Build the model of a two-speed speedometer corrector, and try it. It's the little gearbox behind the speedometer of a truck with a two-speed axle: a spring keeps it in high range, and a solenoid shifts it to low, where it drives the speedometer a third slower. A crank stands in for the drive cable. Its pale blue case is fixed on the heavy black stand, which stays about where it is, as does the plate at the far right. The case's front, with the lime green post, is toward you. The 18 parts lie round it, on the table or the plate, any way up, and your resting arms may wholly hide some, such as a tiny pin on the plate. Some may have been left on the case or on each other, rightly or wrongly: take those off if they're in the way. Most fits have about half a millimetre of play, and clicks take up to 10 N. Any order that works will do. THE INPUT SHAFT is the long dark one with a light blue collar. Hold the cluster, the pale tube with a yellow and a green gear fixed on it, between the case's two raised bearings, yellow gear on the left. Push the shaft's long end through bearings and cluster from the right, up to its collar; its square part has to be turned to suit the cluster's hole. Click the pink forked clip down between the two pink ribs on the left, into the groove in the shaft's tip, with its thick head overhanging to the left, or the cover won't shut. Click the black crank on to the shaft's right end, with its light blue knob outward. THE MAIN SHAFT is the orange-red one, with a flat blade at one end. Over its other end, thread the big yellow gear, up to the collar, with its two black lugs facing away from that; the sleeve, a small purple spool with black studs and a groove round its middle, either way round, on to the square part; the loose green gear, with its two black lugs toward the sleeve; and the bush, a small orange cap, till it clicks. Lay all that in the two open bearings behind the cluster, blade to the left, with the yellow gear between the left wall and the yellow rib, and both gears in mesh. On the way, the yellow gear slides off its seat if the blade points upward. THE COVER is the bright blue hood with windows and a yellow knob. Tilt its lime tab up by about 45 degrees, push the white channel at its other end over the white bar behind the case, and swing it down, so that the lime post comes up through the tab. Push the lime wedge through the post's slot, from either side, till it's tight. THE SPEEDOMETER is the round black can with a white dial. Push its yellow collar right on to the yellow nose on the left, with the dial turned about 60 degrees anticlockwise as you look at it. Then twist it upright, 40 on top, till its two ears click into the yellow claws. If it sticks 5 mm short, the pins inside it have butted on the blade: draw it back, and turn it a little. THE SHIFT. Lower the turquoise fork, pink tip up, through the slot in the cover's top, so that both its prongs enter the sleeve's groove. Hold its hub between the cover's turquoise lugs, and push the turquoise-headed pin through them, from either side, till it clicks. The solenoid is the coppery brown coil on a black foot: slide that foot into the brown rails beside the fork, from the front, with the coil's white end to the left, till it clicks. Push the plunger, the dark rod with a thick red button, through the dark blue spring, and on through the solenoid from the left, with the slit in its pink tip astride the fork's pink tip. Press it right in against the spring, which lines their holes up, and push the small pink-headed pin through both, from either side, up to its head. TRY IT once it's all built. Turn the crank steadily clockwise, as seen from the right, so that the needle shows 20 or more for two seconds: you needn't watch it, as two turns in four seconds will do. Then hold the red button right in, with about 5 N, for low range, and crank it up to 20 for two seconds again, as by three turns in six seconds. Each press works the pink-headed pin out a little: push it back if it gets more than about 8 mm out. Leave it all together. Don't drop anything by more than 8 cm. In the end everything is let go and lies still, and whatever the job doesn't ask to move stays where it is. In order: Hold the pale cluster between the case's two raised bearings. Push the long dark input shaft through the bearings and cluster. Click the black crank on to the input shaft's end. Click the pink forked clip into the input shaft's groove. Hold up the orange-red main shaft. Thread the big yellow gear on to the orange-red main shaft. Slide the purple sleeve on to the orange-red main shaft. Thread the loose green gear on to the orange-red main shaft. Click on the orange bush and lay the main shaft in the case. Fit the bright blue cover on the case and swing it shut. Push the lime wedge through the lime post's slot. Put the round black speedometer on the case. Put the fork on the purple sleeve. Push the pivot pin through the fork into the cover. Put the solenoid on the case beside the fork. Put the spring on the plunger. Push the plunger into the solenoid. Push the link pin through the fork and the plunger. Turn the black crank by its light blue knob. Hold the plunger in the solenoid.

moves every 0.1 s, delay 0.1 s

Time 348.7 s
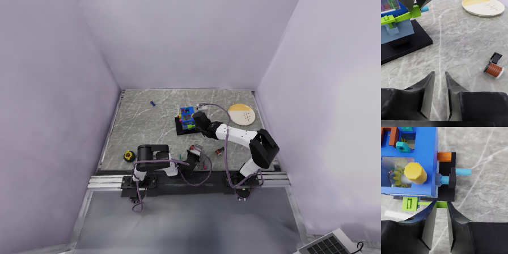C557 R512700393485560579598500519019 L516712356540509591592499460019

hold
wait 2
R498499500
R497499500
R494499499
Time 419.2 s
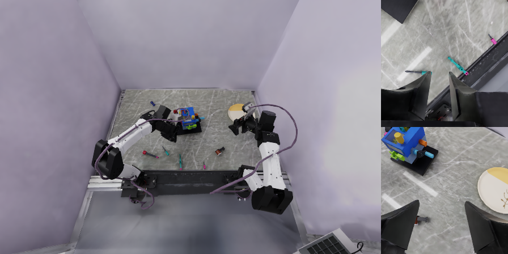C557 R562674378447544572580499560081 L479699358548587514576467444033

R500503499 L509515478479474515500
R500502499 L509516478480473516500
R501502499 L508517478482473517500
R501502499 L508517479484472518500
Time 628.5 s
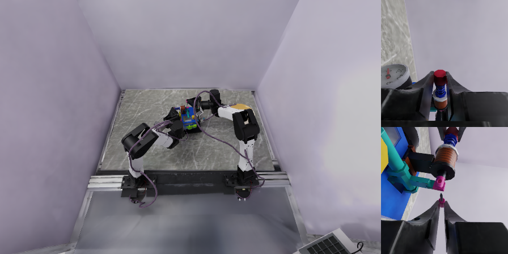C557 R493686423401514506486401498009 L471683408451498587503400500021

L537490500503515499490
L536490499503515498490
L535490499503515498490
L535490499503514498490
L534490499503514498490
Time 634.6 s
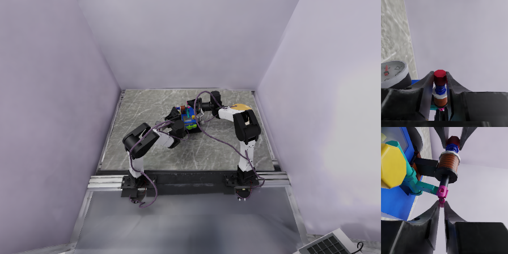C557 R494687421401514506486401497009 L473683408451498587504400500022

L526498501500512501490
L526499501500512501490
R500499499 L526499501500512501490
R500499498 L526499501500512501490
R500499498 L526498501500512501490
R500499497 L526499501500512501490
R500497498 L526498501500512501490
R501496498 L526499501500512501490
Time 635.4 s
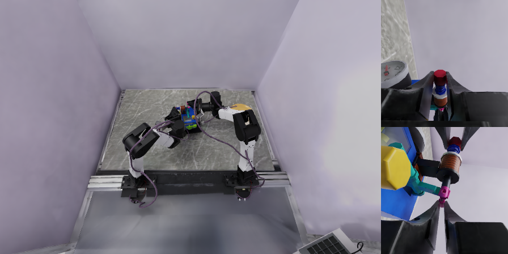C557 R495688420401514506486401498009 L473683408451498587504400500022

R501495498 L526499501500512501490
R500495497 L526499501500512501490
R500494497 L526499501500512501490
R500492497 L526499501500512501490
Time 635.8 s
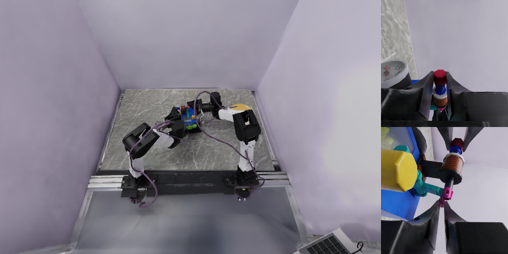C557 R495689420401515506485401499009 L473683408451498587504400500022

R500491499 L526499501500512501490
R500491499 L526499501500512501490
R501491499 L526499501500512501490
R501491499 L526499501500512501490
R500491499 L526499501500512501490
R500492499 L526499501500512501490
R500492499 L526499501500512501490
R501492499 L526499501500512501490
R501492499 L526499501500512501490
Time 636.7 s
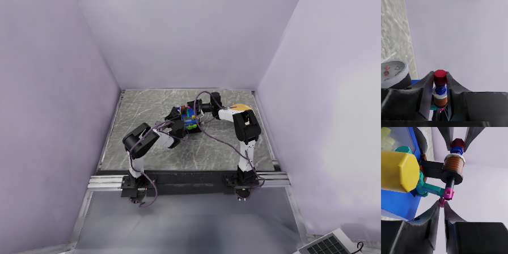C557 R495688420401515507485401499009 L473683408451498587504400500022

R501493499 L526499501500512501490
R500496499 L526499501500512501490
R499496499 L526499501500512501490
R499496499 L526499501500512501490
R499496499 L526499501500512501490
R500497499 L526499501500512501490
R500497499 L526499501500512501490
R500497499 L526499501500512501490
R499497499 L526499501500512501490
R499497499 L526499501500512501490
R499497499 L526499501500512501490
R500497500 L526499501500512501490
R500497500 L526499501500512501490
R500497500 L526499501500512501490
R499497499 L526499501500512501490
R499497501 L526498501500512501490
R499497504 L526499501500512501490
R500497506 L526499501500512501490
R499497508 L526499501500512501490
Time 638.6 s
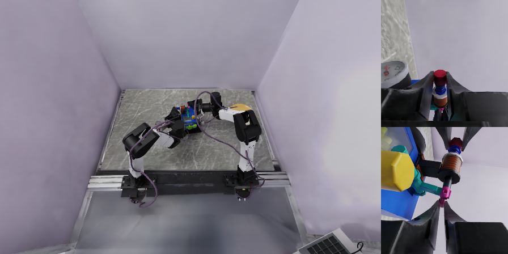C557 R495688420401515507485401499009 L473683408451498587504400500022

R498497509 L526499501500512501490
R497497511 L526499501500512501490
R497497509503499501492 L526499501500512501490
R497496507503499502492 L526499501500512501490
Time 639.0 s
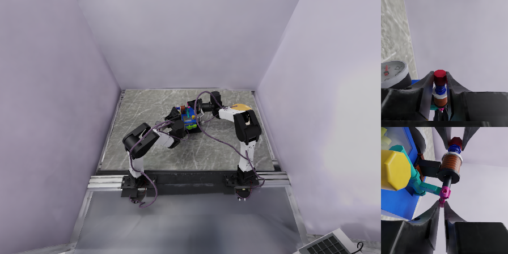C557 R495688420402516507484401502009 L473683408451498587504400500022

R497497505504499502492 L526499501500512501490
R498497503504499502492 L526499501500512501490
R498497501504499502492 L526499501500512501490
R498497500504499502492 L526499501500512501490
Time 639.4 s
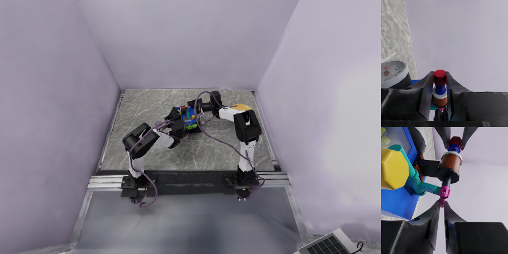C557 R495688420402516507484401502009 L473683408451498587504400500022

R498497500504499502492 L526499501500512501490
R498497500505499502492 L526499501500512501490
R498498501504499502492 L526499501500512501490
R499498501504499502492 L526499501500512501490
R499498501504499502492 L526498501500512501490
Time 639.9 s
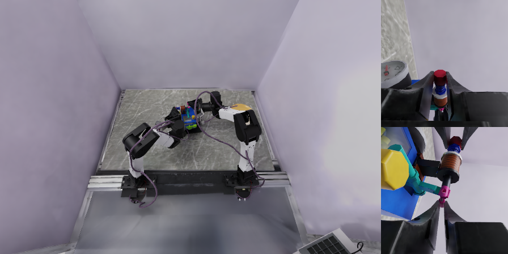C557 R495688420401516507484401502009 L473683408451498587504400500022

R499498501504499502492 L526499501500512501490
R498498501504499501492 L526499501500512501490
R498498500503499501492 L526499501500512501490
R498498500 L526499501500512501490
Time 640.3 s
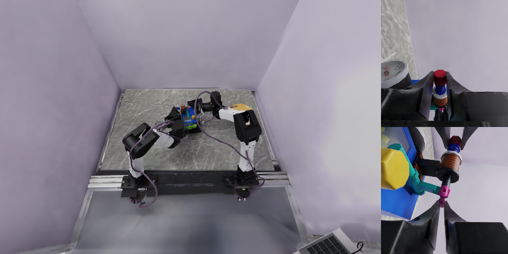C557 R495687420401515508485401499009 L473683408451498587504400500022

L526499501500512501490
R500505502 L526499501500512501490
R501505502 L526499501500512501490
R500504502 L526499501500512502490
R500504501 L526499501500512501490
R500504501 L526499501500512501490
R500504501 L526499501500512502490
R500504501 L526499501500512502490
